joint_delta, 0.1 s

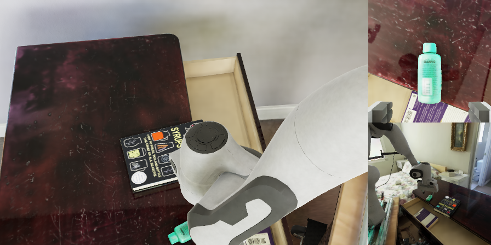R joints 64 28 -35 -142 49 159 -20, 416 155 81, 0 -1 -100, 77 -64 0, 77. Camera 292 556 978, 22 -54 -81, -93 -38 0

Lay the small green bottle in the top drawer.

R486514518513510504497487
